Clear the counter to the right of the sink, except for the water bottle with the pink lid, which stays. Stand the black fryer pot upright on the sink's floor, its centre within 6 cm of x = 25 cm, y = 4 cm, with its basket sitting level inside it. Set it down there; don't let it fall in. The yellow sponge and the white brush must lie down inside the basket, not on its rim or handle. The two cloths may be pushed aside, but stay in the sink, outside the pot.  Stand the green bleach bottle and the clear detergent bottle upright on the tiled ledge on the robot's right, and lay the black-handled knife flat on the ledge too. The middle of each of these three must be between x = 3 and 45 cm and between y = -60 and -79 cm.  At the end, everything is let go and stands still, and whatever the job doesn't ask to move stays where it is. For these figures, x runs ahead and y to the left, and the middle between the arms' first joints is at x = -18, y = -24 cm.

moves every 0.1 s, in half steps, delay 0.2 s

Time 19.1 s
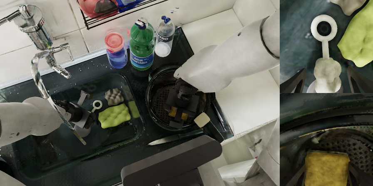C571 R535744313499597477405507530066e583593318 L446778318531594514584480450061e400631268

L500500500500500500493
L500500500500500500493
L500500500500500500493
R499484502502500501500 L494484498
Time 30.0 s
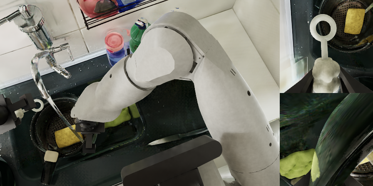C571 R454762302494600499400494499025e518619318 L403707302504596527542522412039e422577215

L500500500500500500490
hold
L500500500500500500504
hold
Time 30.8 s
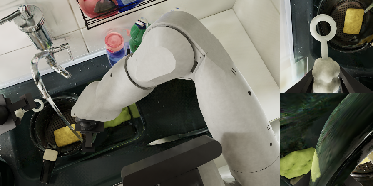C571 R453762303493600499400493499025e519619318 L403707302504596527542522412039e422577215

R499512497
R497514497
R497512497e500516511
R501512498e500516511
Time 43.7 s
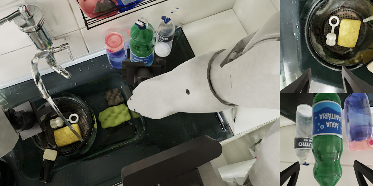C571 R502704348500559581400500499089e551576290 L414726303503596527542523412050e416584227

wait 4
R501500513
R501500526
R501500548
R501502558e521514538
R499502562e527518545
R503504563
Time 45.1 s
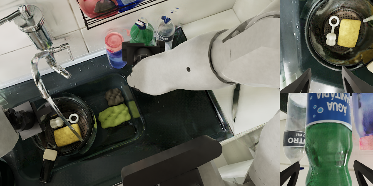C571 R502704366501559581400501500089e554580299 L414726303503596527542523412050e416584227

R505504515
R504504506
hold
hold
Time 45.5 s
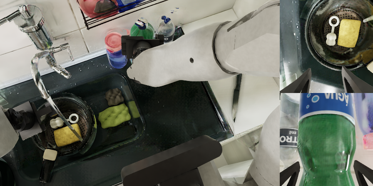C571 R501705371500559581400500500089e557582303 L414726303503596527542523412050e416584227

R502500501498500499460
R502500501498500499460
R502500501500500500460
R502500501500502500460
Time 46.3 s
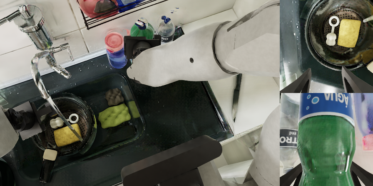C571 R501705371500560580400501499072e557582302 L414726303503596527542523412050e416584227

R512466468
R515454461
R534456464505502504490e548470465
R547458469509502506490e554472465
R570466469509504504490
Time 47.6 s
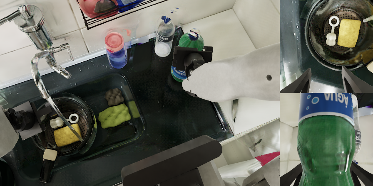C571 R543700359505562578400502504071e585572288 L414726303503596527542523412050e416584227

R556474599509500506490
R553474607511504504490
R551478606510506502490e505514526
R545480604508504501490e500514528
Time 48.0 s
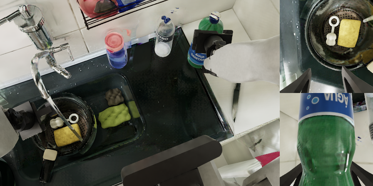C571 R558699374507561579400502507071e591573288 L414726303503596527542523412050e416584227

R542478600508504501490
R536476589510502502490
R530478576510502502490
R520490557508500501490
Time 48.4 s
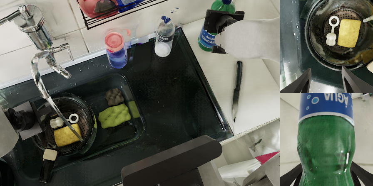C571 R569699392510560579401502511071e593576294 L414726303503596527542523412050e416584227

R513498544506500500490
R504502529508498501490
R498504521508498501490
R495498513
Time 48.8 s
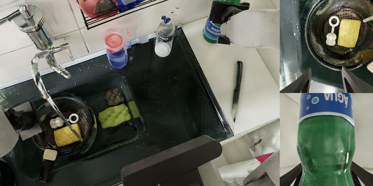C571 R574701400511559580401501513071e594580299 L414726303503596527542523412050e416584227

R494496509
R496496505
R496496505
R496496505
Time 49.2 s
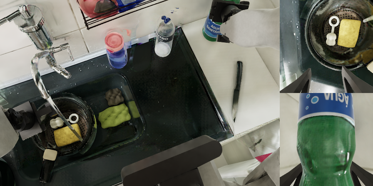C571 R574701402511557581401501513071e594581301 L414726303503596527542523412050e416584227

R496496505
R497496503
R497498501
R497496501
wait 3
R498500499500500500520
R499500502500500500520
R497500486500500500517
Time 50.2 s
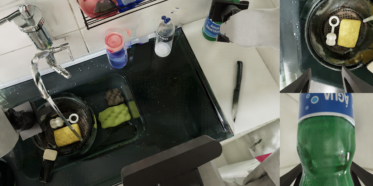C571 R574701402510557582401501512072e594581301 L414726303503596527542523412050e416584227

R497504464
R497510432
R495510414
R490510404
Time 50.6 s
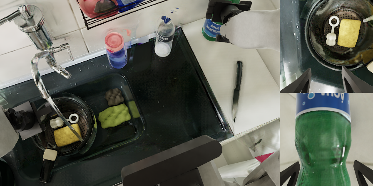C571 R573699400509555583401500511089e594579299 L414726303503596527542523412050e416584227

R489510401
R476518407492494499500
R463524414488488497500
R439536431484480498500e466492493
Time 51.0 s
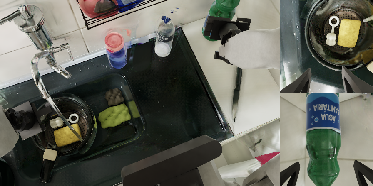C571 R570700383508555583401500510089e594575292 L414726303503596527542523412050e416584227

R418544442482470497500e458498509
R407554446480466496500
R407562446478466496500
R412560455479472494500
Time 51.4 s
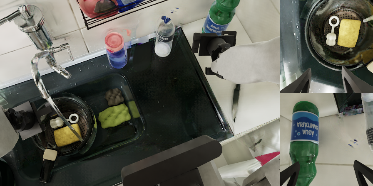C571 R555704371494561579400500493089e589574290 L414726303503596527542523412050e416584227

R419552466483478495500
R432538482489488496500
R448532490493496497500e449514527
R468526494495500496500e456510519
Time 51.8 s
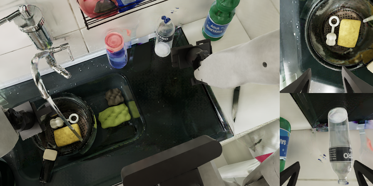C571 R536712364480569570404499473089e582576296 L414726303503596527542523412050e416584227

R481522495
R494516493
R504512495
R509512493
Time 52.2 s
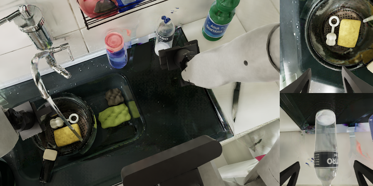C571 R528715364479570568404499471089e575578299 L414726303503596527542523412050e416584227

R509512493
R509512493
R509512493
R507510494
R503506497
R503504499
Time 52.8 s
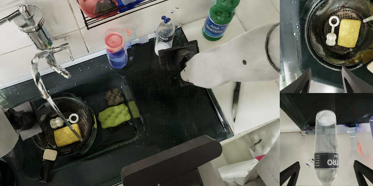C571 R528715364480570568404500472089e575578300 L414726303503596527542523412050e416584227

hold
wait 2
R497502512
R492502525
R487506544
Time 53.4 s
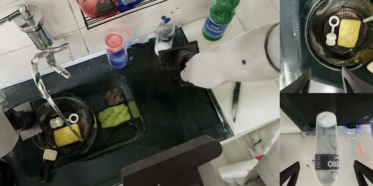C571 R528716364480571568404500472089e575579300 L414726303503596527542523412050e416584227

R484506556
R485510561
R483510560
R483508555
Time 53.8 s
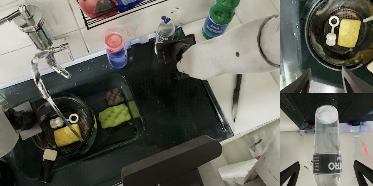C571 R526717373481571568404500473089e573581304 L414726303503596527542523412050e416584227

R484508552
R489506539
R492506527
R497502514e489502502
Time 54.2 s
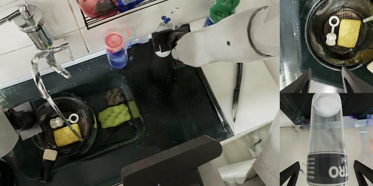C571 R523718383481571568404500473089e571584309 L414726303503596527542523412050e416584227

R499500504e490498498
hold
hold
hold
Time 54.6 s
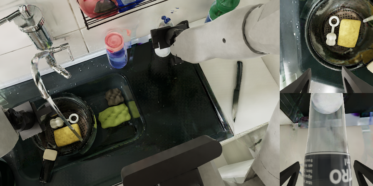C571 R522719386481571568404500472089e570585310 L414726303503596527542523412050e416584227

hold
R500500500500500500460
R500500500500500500460
R500500500500500500460
R500500500500500500460
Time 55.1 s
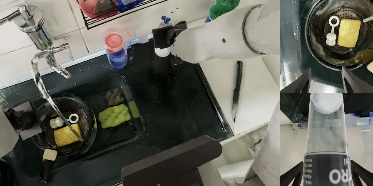C571 R522719386481571568404500472069e569585310 L414726303503596527542523412050e416584227

R500500500498500499460
R500500500500500500460
R507492492
R511480487
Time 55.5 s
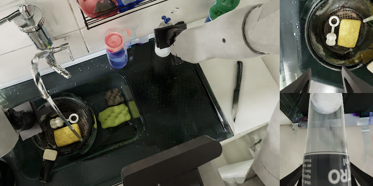C571 R522719386481571568404500472062e570585309 L414726303503596527542523412050e416584227

R530468479500502500490
R539456477
R561464481502508501490
R572476485502510501490
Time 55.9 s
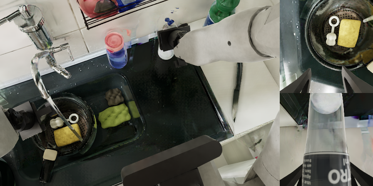C571 R526716382482572567404501473062e572582306 L414726303503596527542523412050e416584227

R589486486501514503490
R600488486501514503490
R605490483501516503490e543482467
R602486486502516501490e537484465
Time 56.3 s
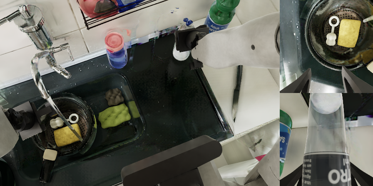C571 R543713378487572568402501481062e580578299 L414726303503596527542523412050e416584227

R593488487502514501490
R589488488502512501490
R575490491504510501490
R561492492504508501490
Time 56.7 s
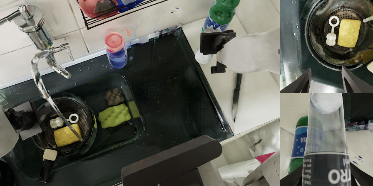C571 R564712375495572569400501492062e588575294 L414726303503596527542523412050e416584227

R538504496501504503490
R527514498501504503490
R514520501e499510519
R506524500e492512525
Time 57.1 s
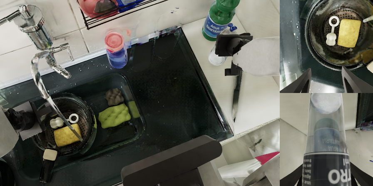C571 R576712373499571570400500498062e593575291 L414726303503596527542523412050e416584227

R500516500
R502504501
hold
hold
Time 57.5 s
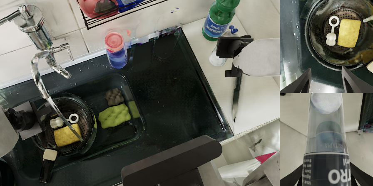C571 R577715373498571571400500498062e593577295 L414726303503596527542523412050e416584227

R500502500498500499529
R500502500498500499529
R500502485500500500525
R500498472500500500507
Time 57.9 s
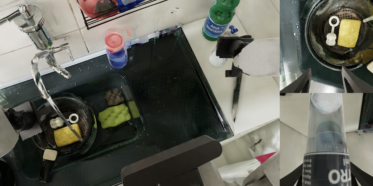C571 R577715373498571570400500498074e593576295 L414726303503596527542523412050e416584227

R501496447
R501494432
R497478426
R492466428
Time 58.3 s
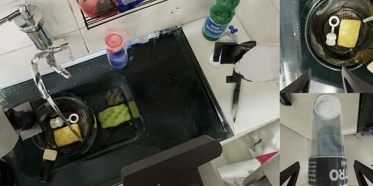C571 R577715366499572570400499499089e593575291 L414726303503596527542523412050e416584227

R491452447
R490452460
R492462476
R495472485
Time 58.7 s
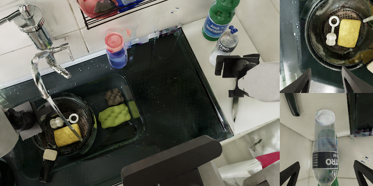C571 R576711354498572569400499498089e593570280 L414726303503596527542523412050e416584227

R496486494
R497494497
hold
hold
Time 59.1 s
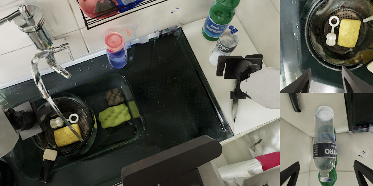C571 R576705350498571570400499498089e593567271 L414726303503596527542523412050e416584227

hold
hold
hold
hold
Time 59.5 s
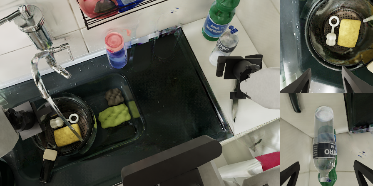C571 R576705350498571570400500498089e593567271 L414726303503596527542523412050e416584227

hold
hold
hold
hold
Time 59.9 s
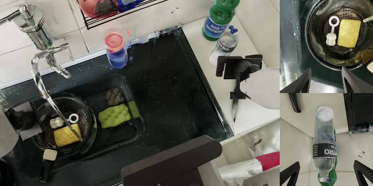C571 R576705350499571570400500498089e593567271 L414726303503596527542523412050e416584227

hold
hold
hold
hold
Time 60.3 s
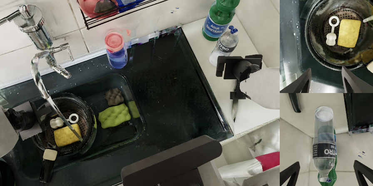C571 R576705350499571570400500498089e593567271 L414726303503596527542523412050e416584227

done
